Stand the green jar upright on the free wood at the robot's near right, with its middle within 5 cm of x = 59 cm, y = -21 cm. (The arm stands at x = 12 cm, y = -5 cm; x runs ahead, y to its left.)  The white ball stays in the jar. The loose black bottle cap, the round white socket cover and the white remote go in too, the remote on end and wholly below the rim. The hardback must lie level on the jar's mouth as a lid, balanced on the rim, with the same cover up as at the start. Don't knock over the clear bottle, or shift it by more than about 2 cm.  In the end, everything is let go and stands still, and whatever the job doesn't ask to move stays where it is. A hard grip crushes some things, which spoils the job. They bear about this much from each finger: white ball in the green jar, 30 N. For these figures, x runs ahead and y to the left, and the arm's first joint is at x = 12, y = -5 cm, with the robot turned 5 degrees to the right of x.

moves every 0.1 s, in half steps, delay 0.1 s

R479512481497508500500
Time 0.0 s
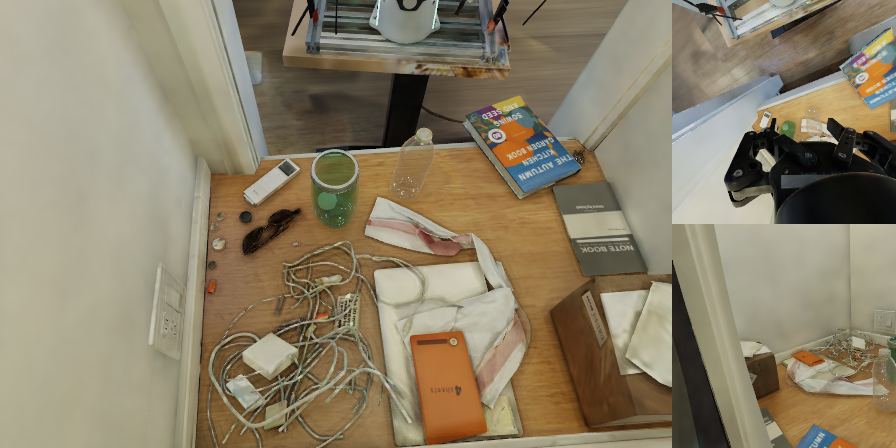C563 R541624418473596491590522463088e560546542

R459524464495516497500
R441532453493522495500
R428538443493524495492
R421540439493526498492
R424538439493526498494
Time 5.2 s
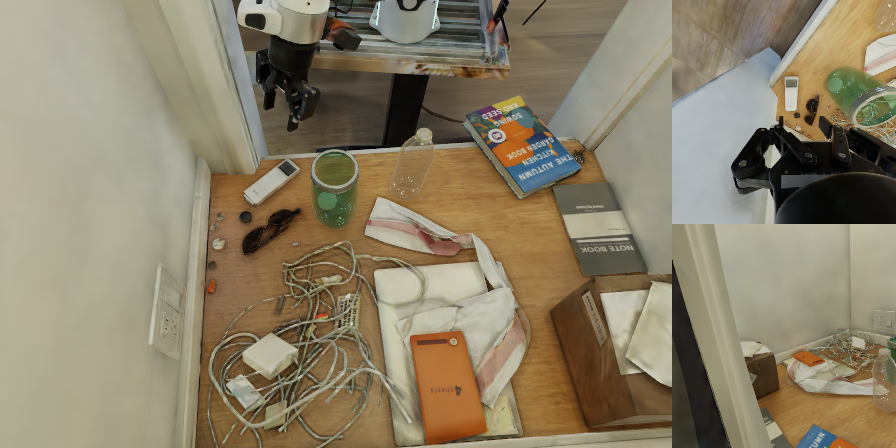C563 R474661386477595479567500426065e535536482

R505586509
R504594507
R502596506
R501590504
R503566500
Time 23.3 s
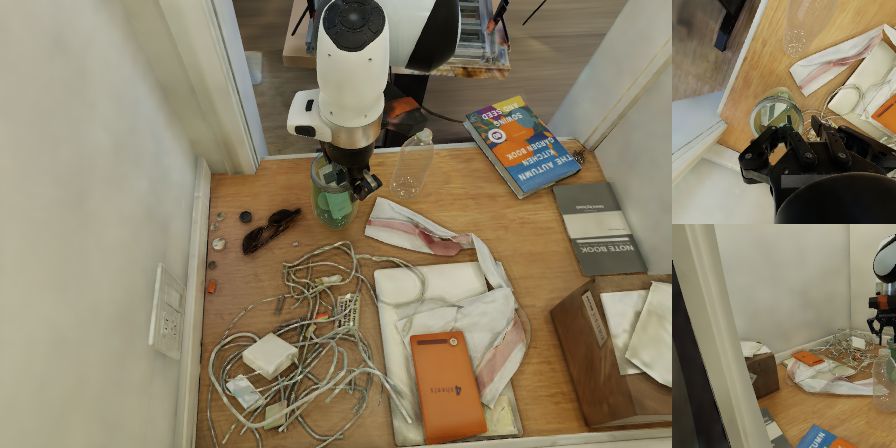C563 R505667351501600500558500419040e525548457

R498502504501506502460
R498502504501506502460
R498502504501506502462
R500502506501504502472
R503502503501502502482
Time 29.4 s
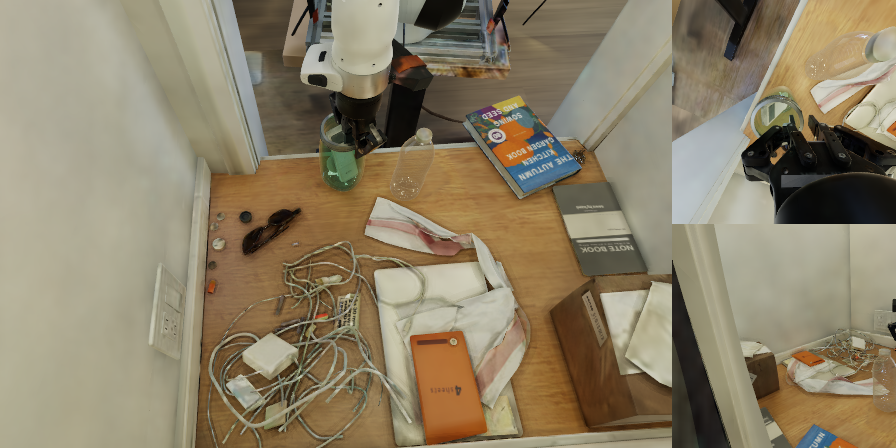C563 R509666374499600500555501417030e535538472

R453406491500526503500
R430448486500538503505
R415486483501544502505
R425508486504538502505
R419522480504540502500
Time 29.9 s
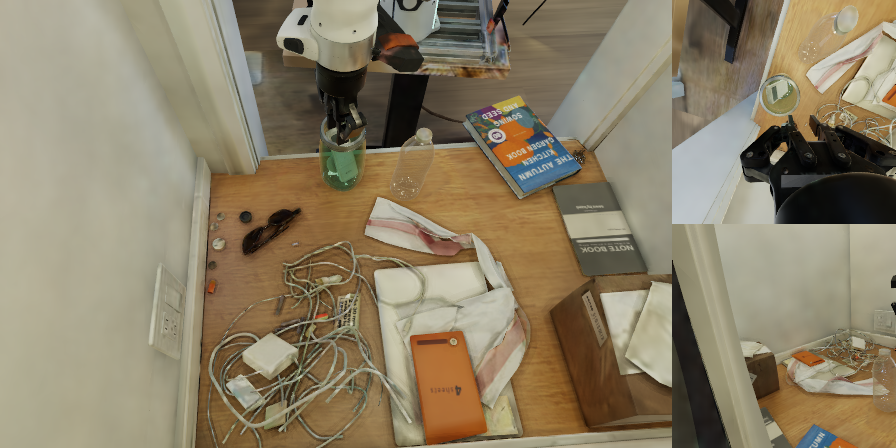C563 R498651371496600498538500407036e535537475

R417528474505544503500
R427526476505538503500
R423532474504540505505
R418538472504544505505
R432534476504536505500
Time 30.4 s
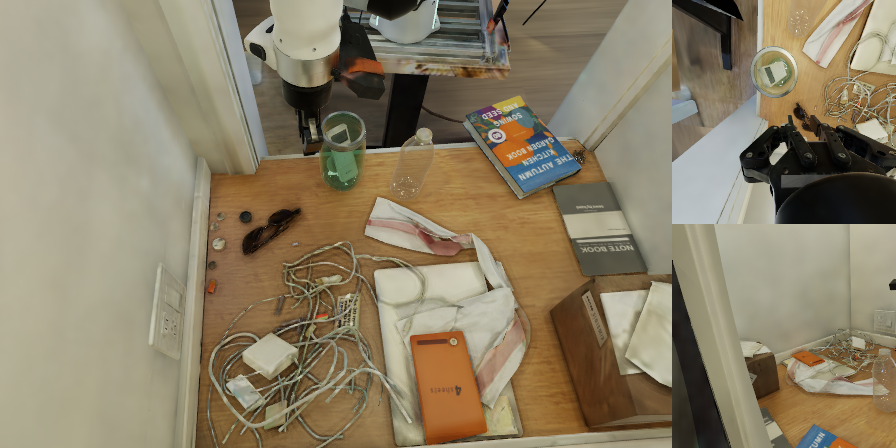C563 R485655367494600500514501401041e529541469

R431544475503536503500
R430552473503540503500
R437550475503536503500
R435564474502536506500
R437574472502538506500
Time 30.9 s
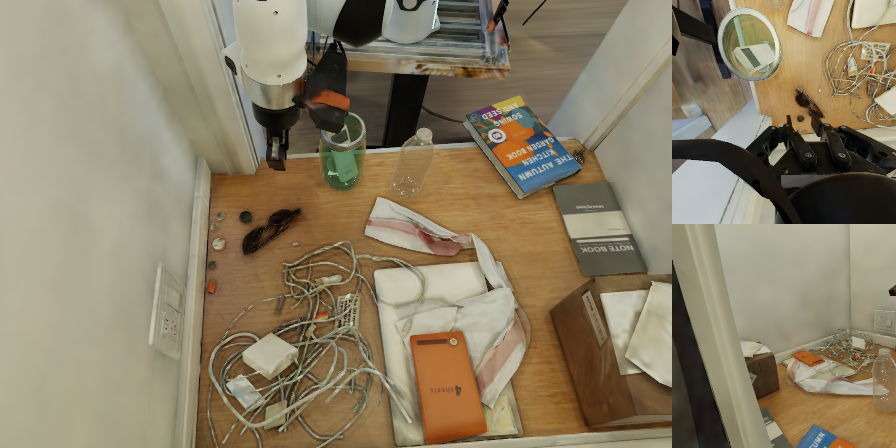C563 R473662364492600502491502400041e522546461

R440578470502536506500
R441586468501536507500
R441592468501536507500
R446590470501536507500
R458572475500528506500
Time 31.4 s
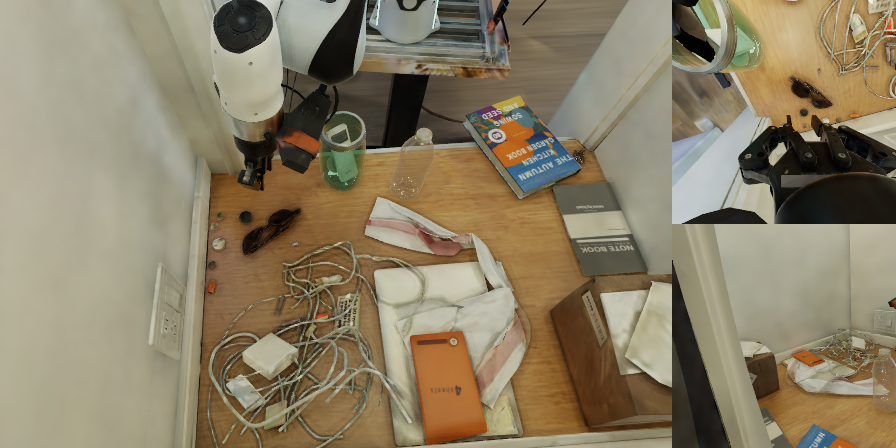C563 R463675361491599505468502405041e517554453

R464564476500524506500
R467554480500520506500
R469548482500518506500
R473544484500516506500
R474540485500514506500
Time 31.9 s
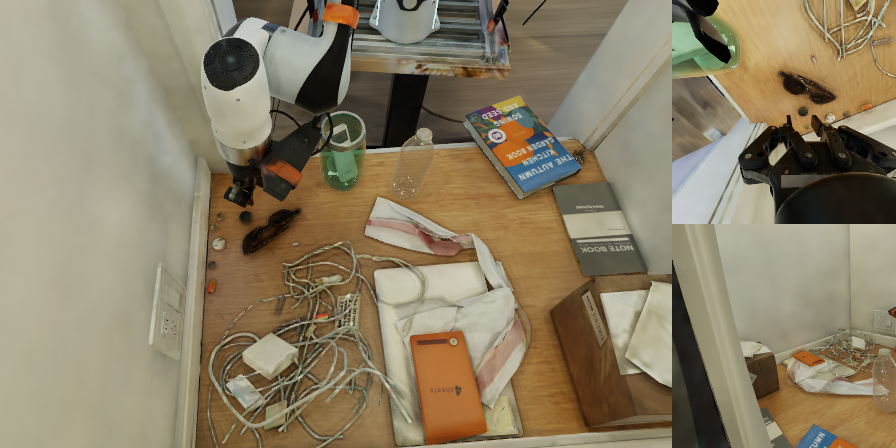C563 R459683359490599507456502410041e513560448

R478536487500512506500
R480534488500510506500
R482532489501508504500
R484532490501508504500
R484530490501508504500
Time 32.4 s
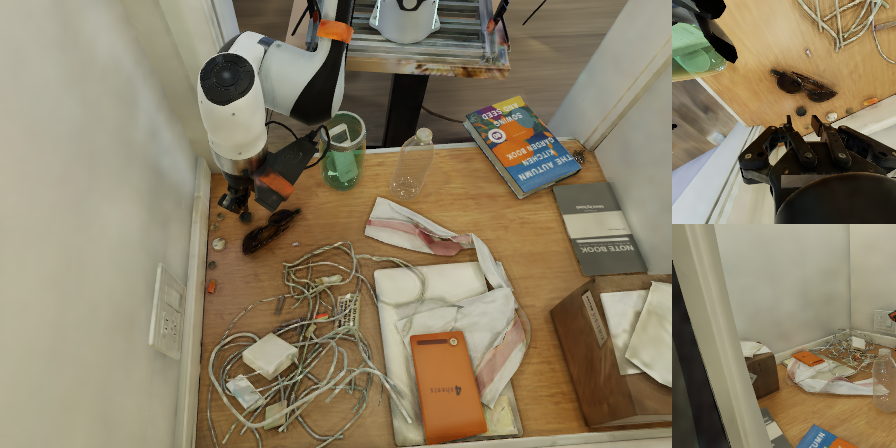C563 R456687358490599507451501413041e512564445

R486526493501506504500
R489520493
R490516495
R492514497
R492514497
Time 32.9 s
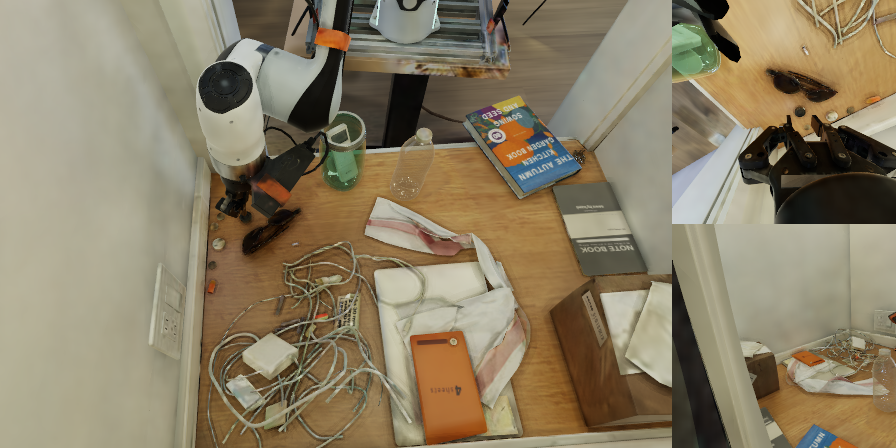C563 R455689357489599507449501414041e512566444

R493514498
R495512497
R497510497
R497504497
hold
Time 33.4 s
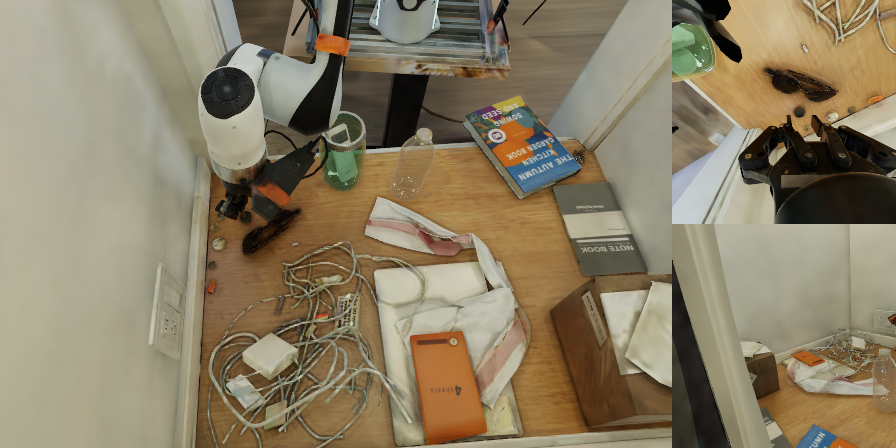C563 R455691357488599508449501414041e512567443

hold
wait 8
R493528504
R483556504
R481560503
R484564500
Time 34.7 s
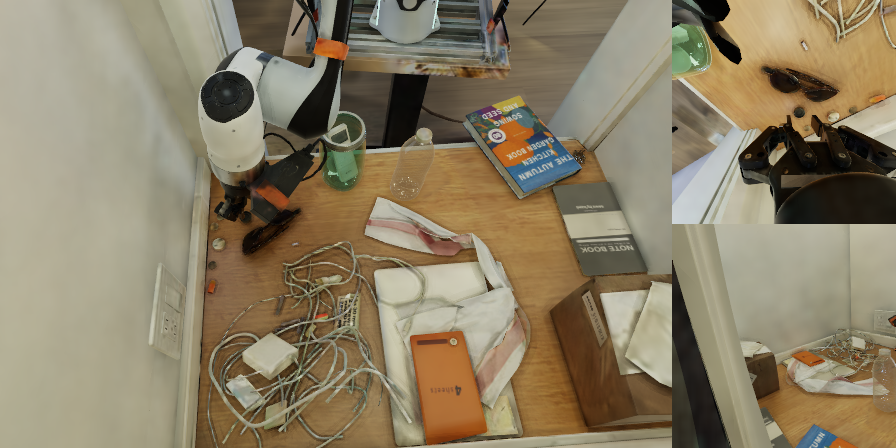C563 R453695358488599508449501414041e511568442

R488558495
R491542492
R491530492
R491520492
R492512494
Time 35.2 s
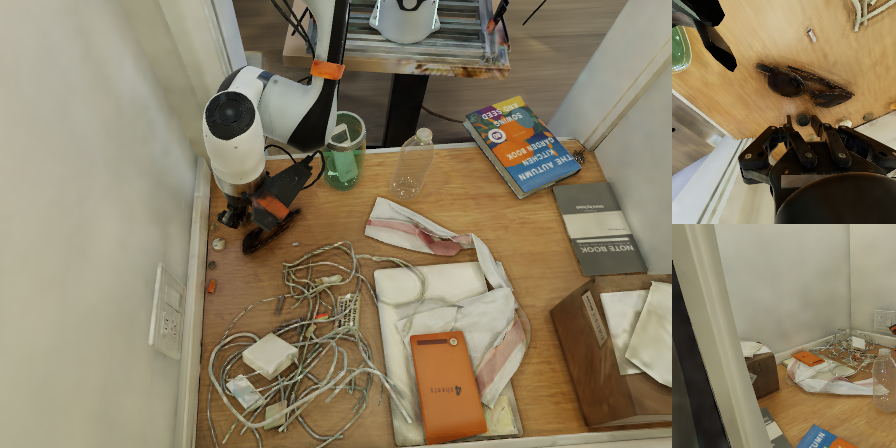C563 R453702358488599508449501414041e509573440

R492508494
R493506495
R493506495
R493506495
R493506495
R495506497
R497506497499500498460
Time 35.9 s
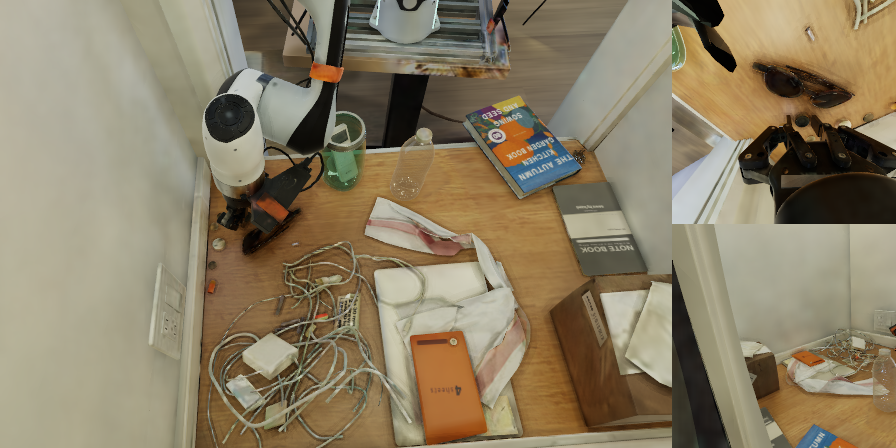C563 R452703357488599508449501414041e509574439

R497504497499500498460
R499502498499500498462
R500500500499500498472
R503500500499500498475
R506500500499500498475
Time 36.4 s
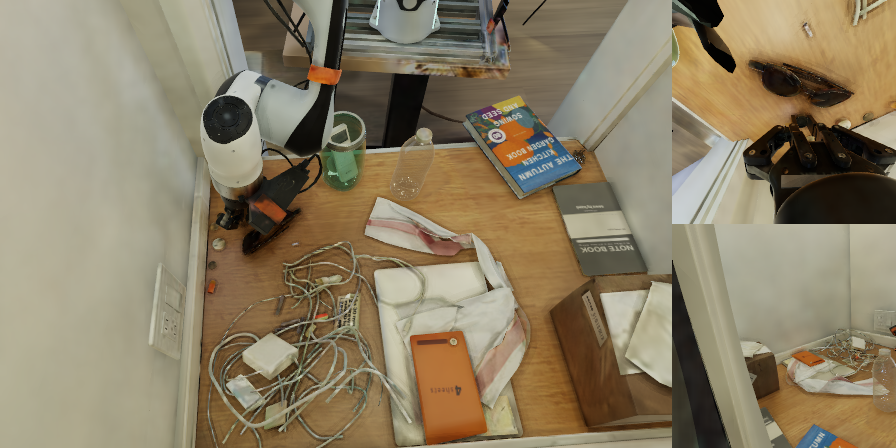C563 R451704357488599508448500414025e508574439

R506500500499500498475
R506500500
R504500502
R504500502
R503500503
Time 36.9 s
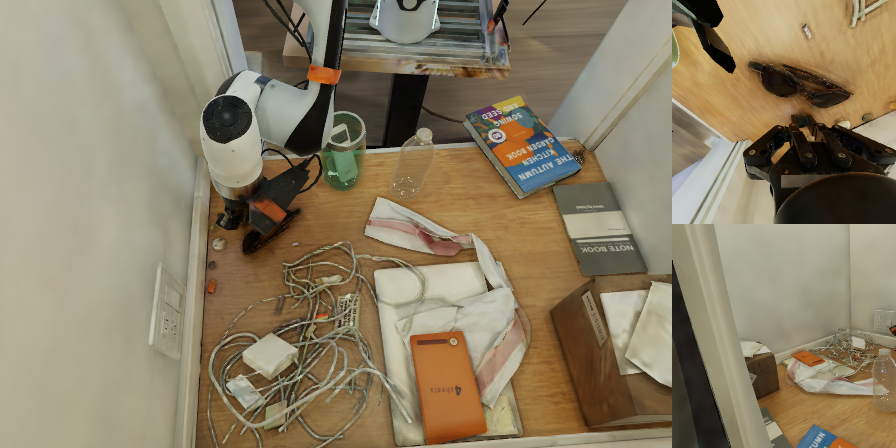C563 R451703357488599507448500414025e509573440

R505456503
R508412506
R522374513500494497490
R539346527502490496490
R565342545503484492490
R582350559502482490490
R595360568502478487490
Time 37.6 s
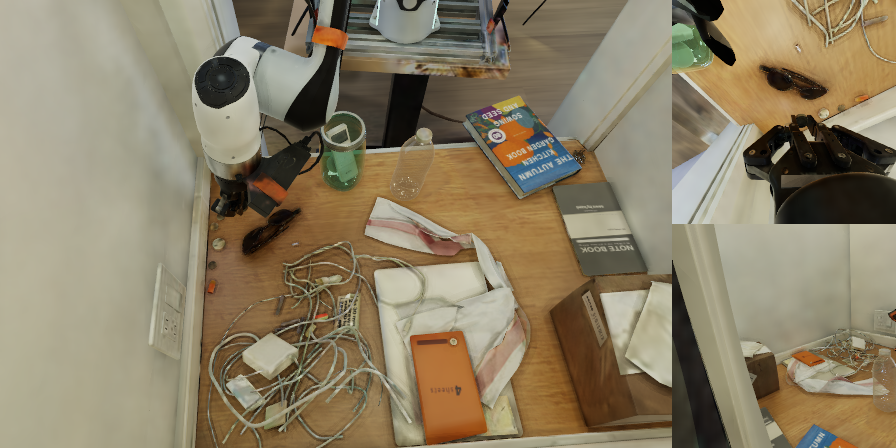C563 R455682356488599504455498411025e513562447

R601368575501478486490
R606378581501476486490
R611388584500476487490
R611412584501480489490
R608436584502484490490
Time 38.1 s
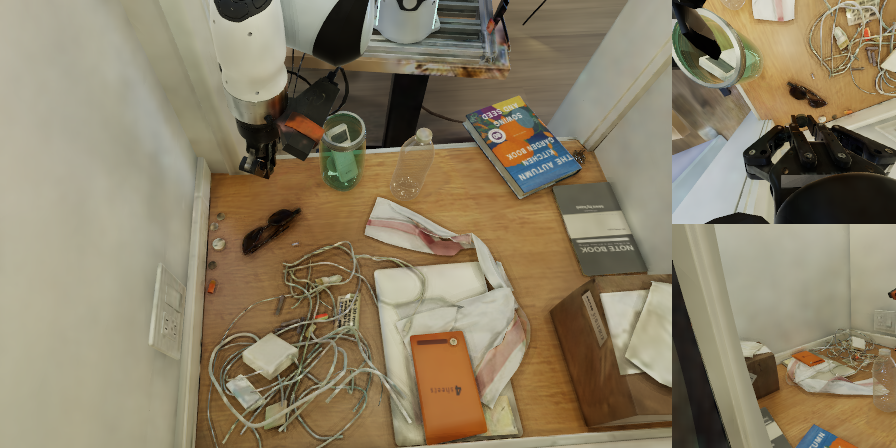C563 R472661363494600501469499405025e523547461

R602454579502486493490
R599472576502488493490
R596484573500490494490
R591490567500492494490
R568490552497494497490
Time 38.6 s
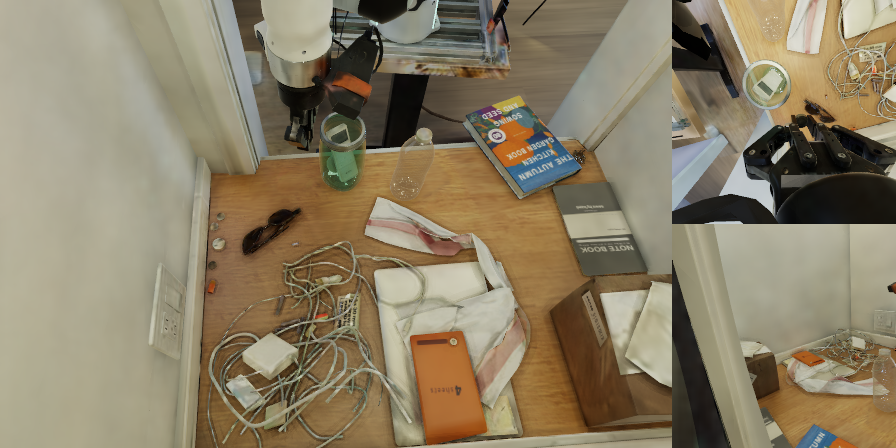C563 R488658372498600502476501403025e531540471

R559490544
R550490537497496497490
R549492532
R545490528
R539490524496498498490
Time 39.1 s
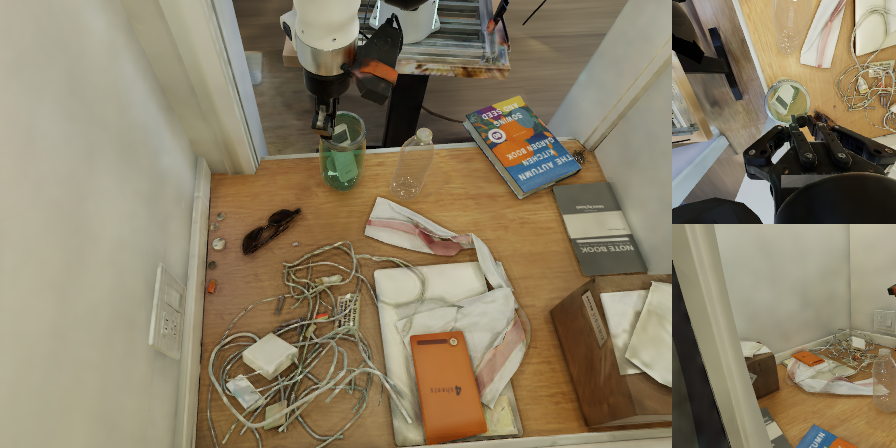C563 R498659379499600502479502402025e536537476

R534490521
R530488519
R528488518497498497490
R528488518
R527488516
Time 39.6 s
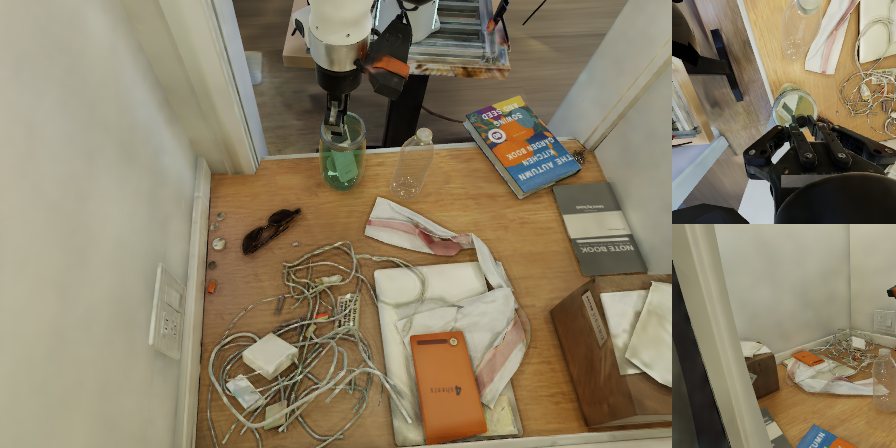C563 R502659381500600502481501402025e538536478

R522488513
R516486510
R512486508
R511486507
R510486505
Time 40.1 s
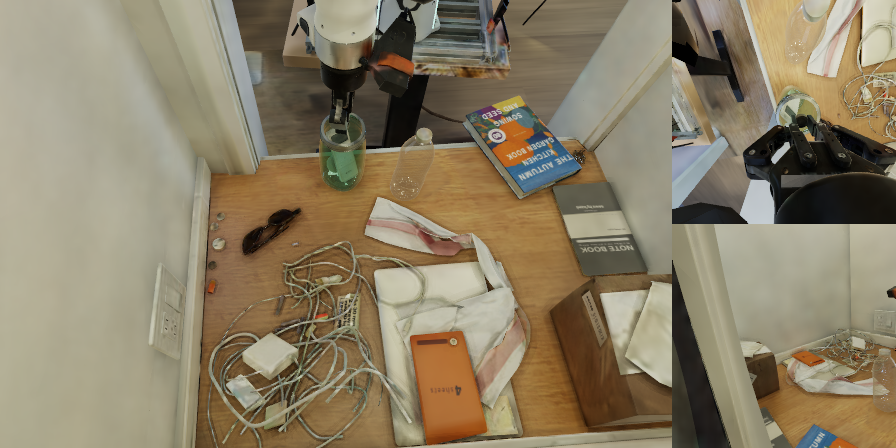C563 R503659382500600502481502402025e539536480

R510486505
R508486506
R505490506
R502494506
R498500504
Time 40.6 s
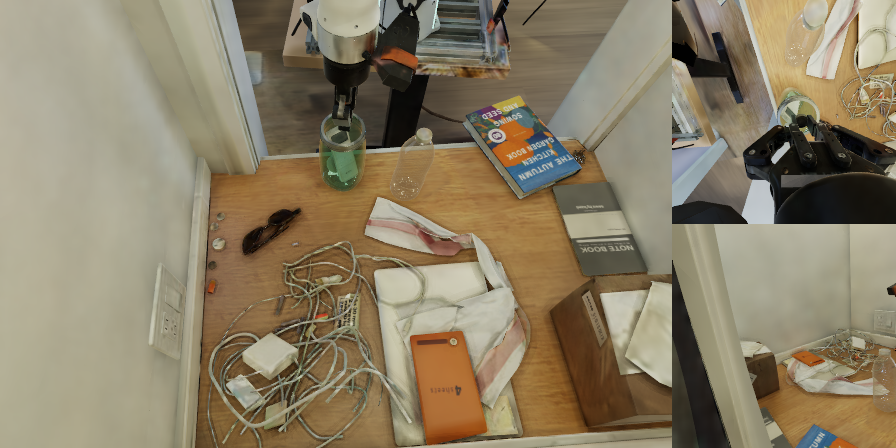C563 R505657382500600500481500402025e540535481

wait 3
R500502497
R500502497
R500502497
R500502497
R500502497
R500502497
R497528497
R497554497
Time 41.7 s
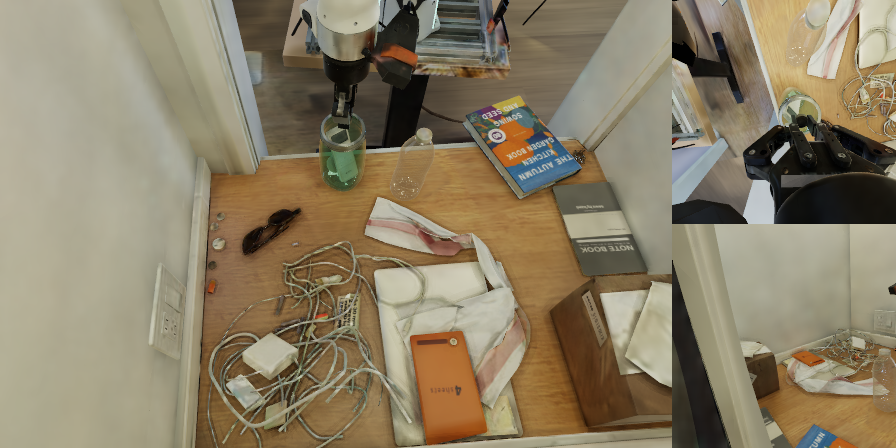C563 R505658383500600500481500402025e540535481

R495562497
R495562497
R492544497
R490526498
R490512498498500504514
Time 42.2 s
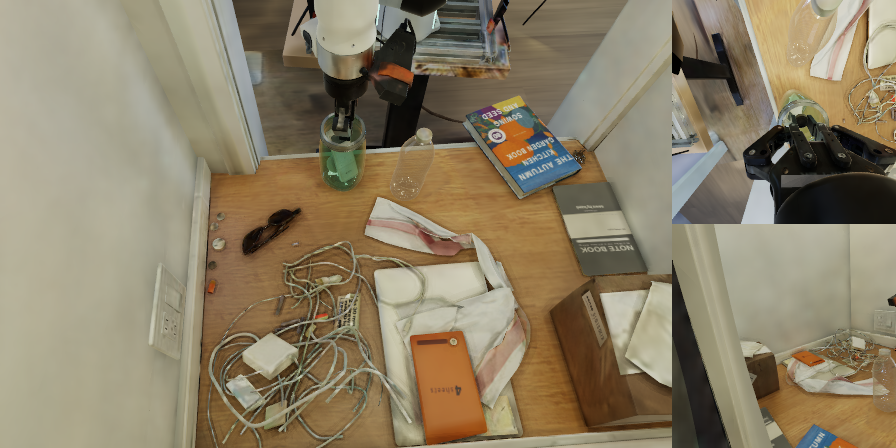C563 R505667383502600501481501402025e537536477

R490504498498498504510
R492502499500498506510
R493502501
R493502501
R493502501
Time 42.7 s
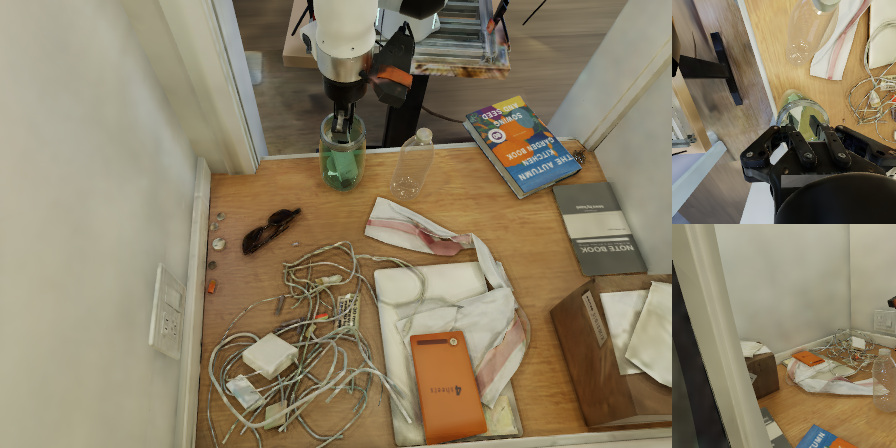C563 R504667383501600500482501402034e537537476

R496502501
hold
hold
hold
hold
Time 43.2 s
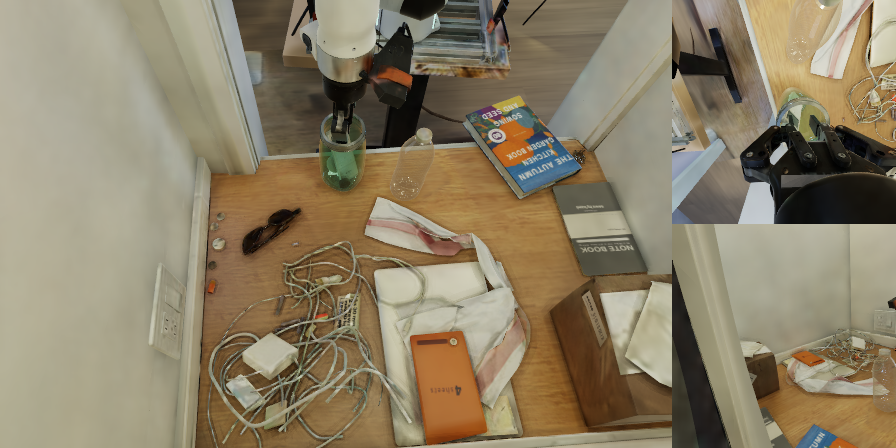C563 R504667383500600500482500402034e537536477

R500456500
R499412498
R477400485
R459400474501500502500
R453422472
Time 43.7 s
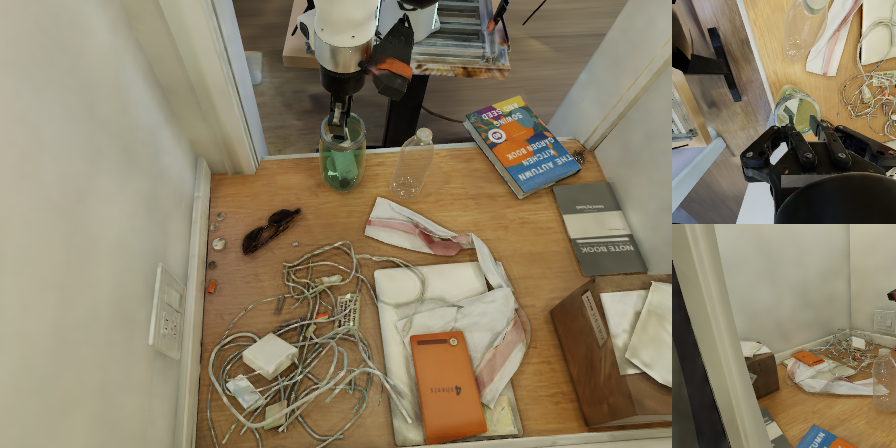C563 R501658380498600499481499402034e538536478

R440456464504496502500
R430482458505494503500
R423498450505492503500
R417508442507492502500
R414510439507492502500
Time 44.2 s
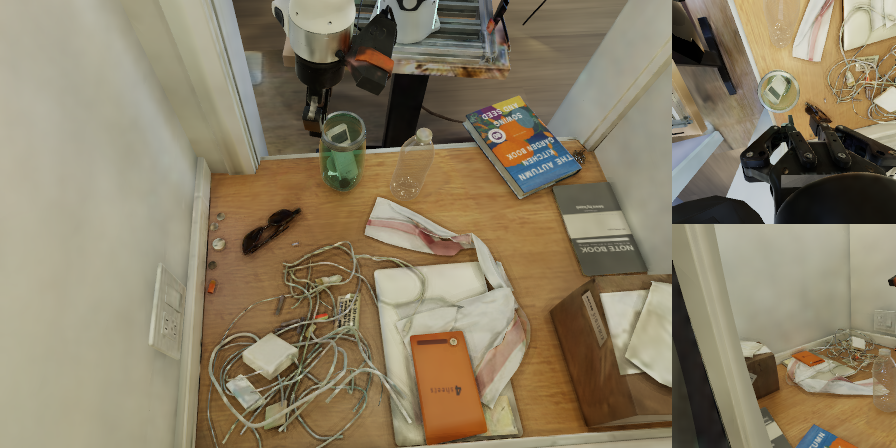C563 R489652373493600498481497402034e535537475

R413508438507492502500
R413506438507492502500
R413504438507492502500
R414504439507492502500
R414510439507492502505
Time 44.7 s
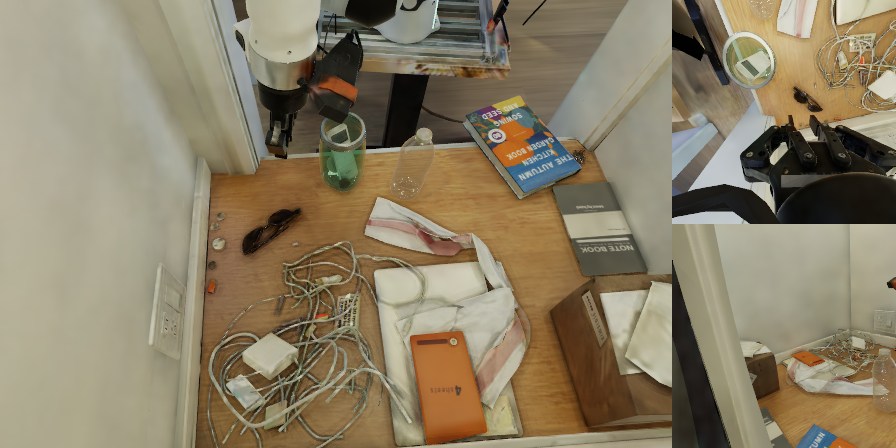C563 R474653363489599499483497402034e527543465

R413518438507492502505
R415522438507492502500
R418536441507492502500
R422548443507492502500
R426554447507492502500
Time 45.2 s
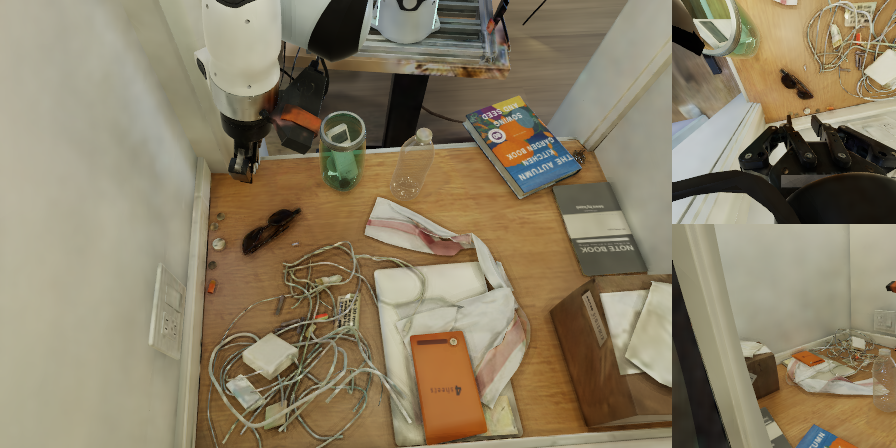C563 R461657354485599500485498401040e520551456

R436566452507492502500
R441576456505492503500
R446580459505492503500
R453586461504492505500
R456588461501492504500
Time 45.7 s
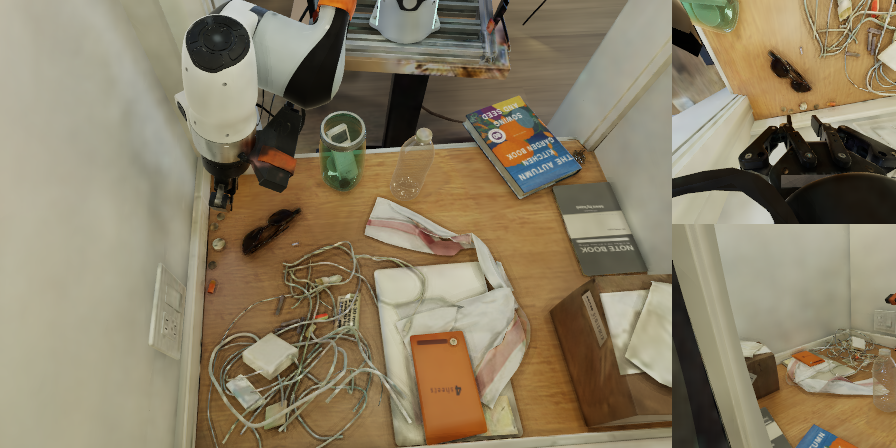C563 R450671348481598503487500401040e513562446

R463584463501492504500
R471562469501492504500
R475550474501494504500
R476540475501494504500
R479536478
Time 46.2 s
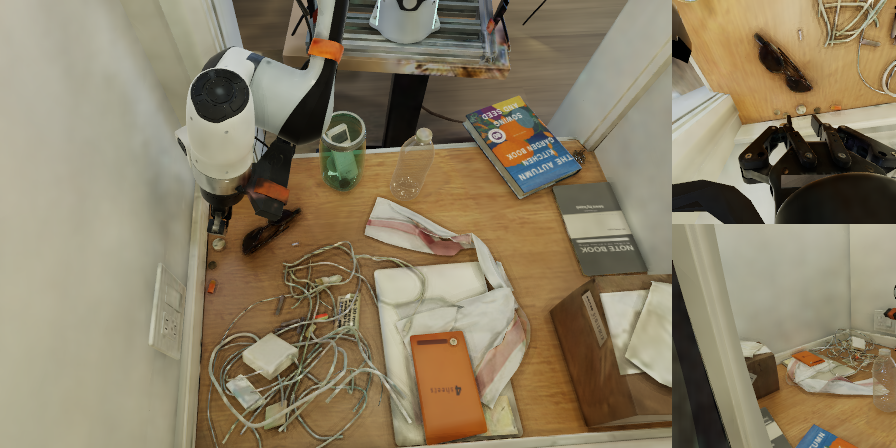C563 R446684344478598502489500401040e510572440

R480534480
R483530483
R484526485
R484522485
R485520486501496502500
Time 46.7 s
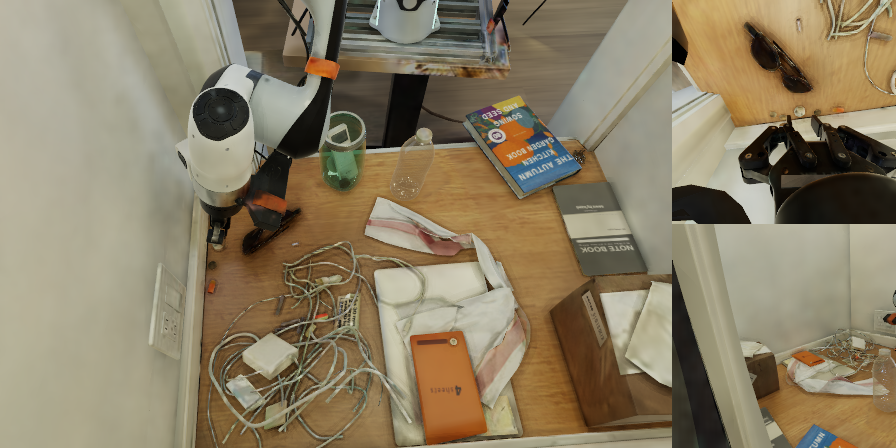C563 R444689343477597502490500401040e509576438

R485520486
R487520488
R490514488
R491510489
R492504491
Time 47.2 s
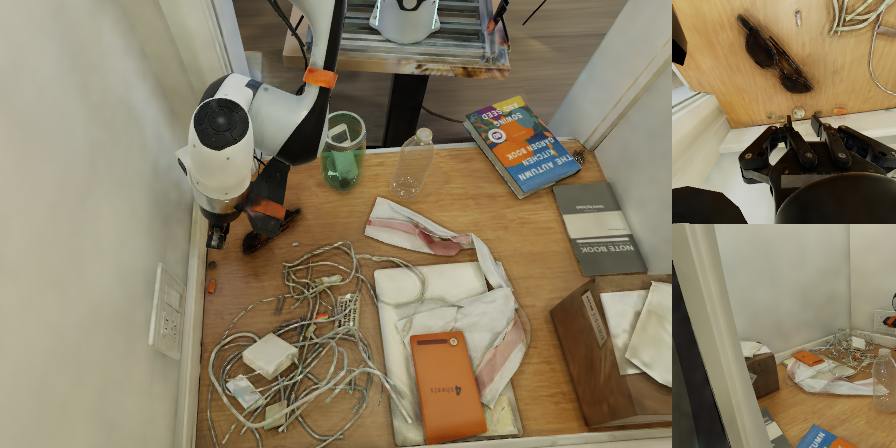C563 R443692342477597503490500400040e508578437

R491502492
R492502494
R492502494
R495502494
R497502497
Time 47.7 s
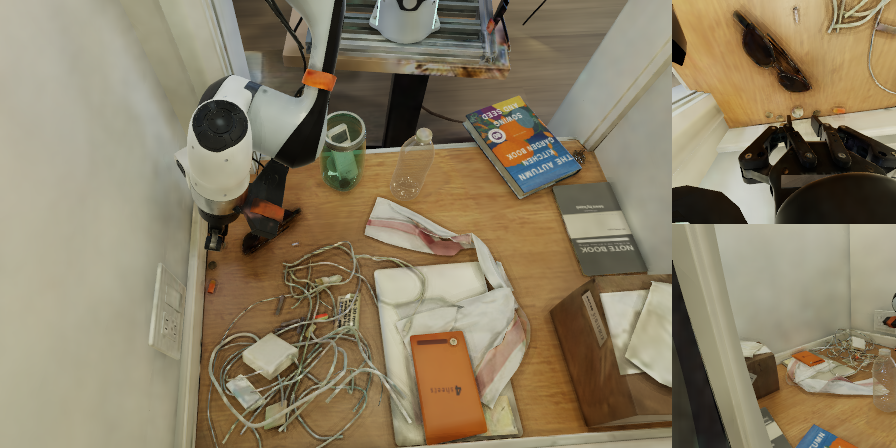C563 R442692341476597502491500400040e508579436

hold
hold
R503500503
R504498505
R504498505
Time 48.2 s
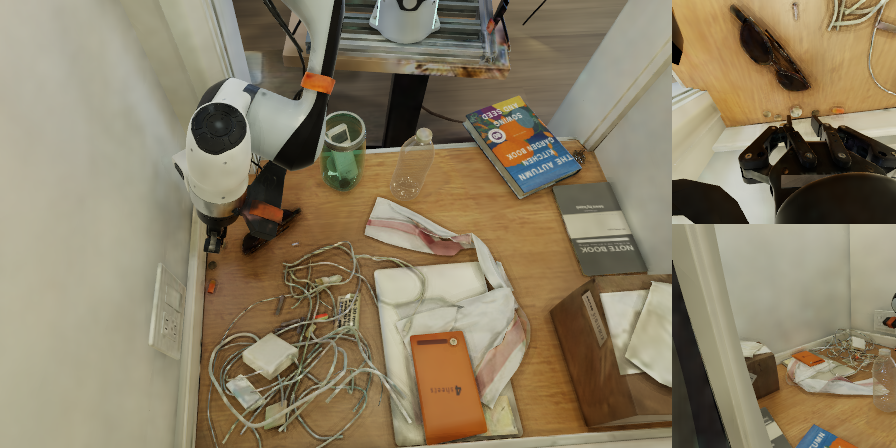C563 R441693341476597502492500400040e508580436

R503498503
R504498502
hold
hold
hold
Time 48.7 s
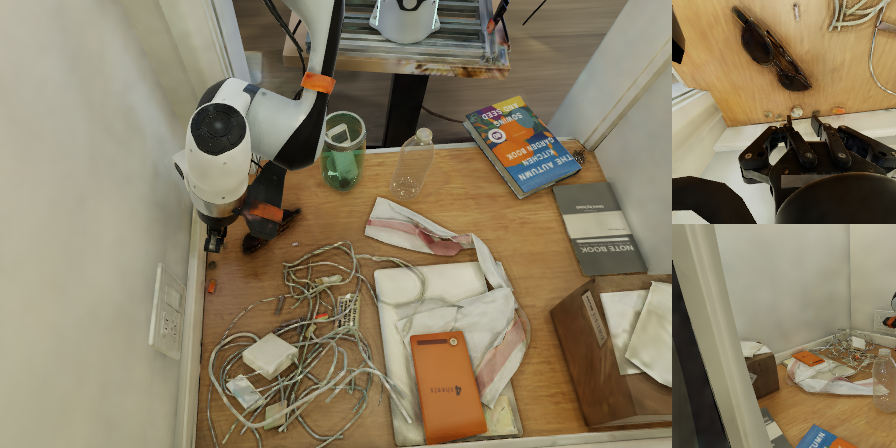C563 R442693341476597503492501400040e508580436

hold
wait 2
R494526502
R487552503
R484564503
R485566497
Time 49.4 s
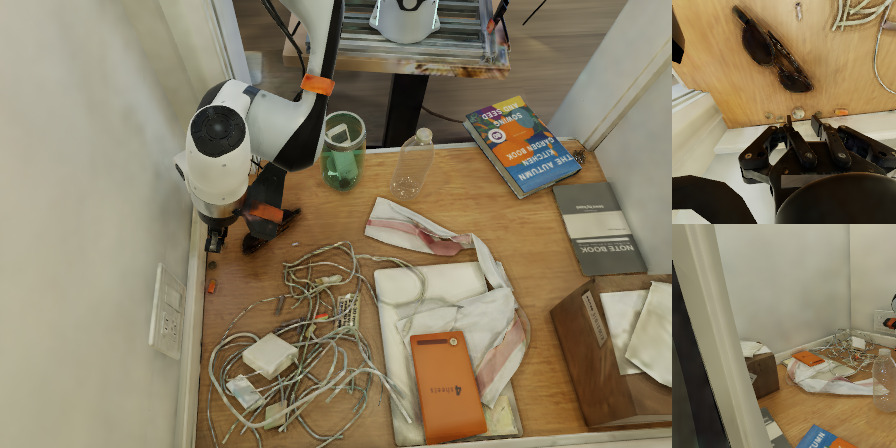C563 R441696343477597504491502400040e508582435

R485552489
R485538486494500502500
R487524485494500502500
R487516485494500502500
R490510485494500502500
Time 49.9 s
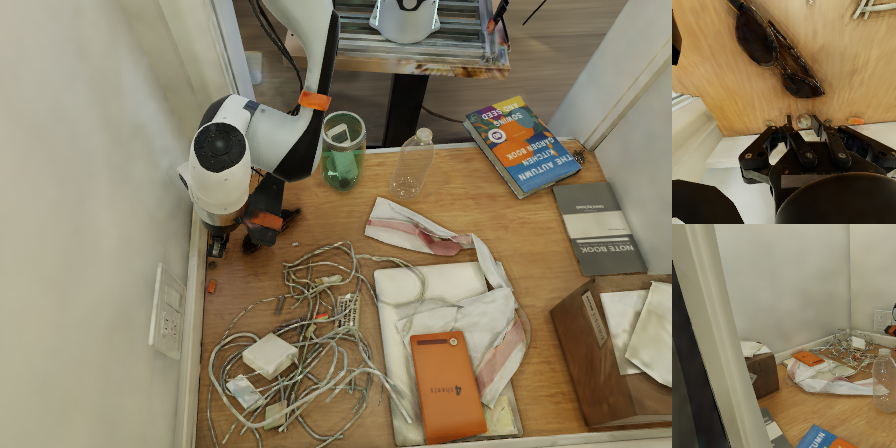C563 R440703343477597505491503400040e507586434

R491510487494500502500
R492510488494500502500
R492510488494500502500
R494510490
R495506494
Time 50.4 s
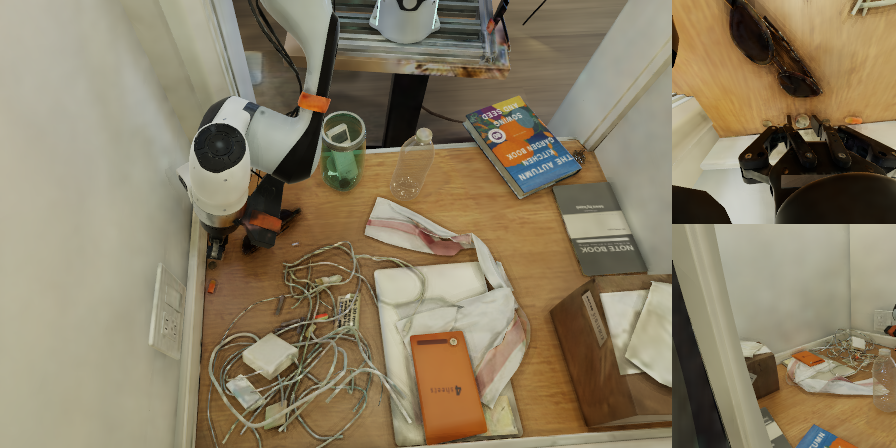C563 R440703342477597503491502400040e506587434

R496504495498500501460
R499502498500500500460
R498502501500500500462
R501504504500500500472
R501504504500500500476
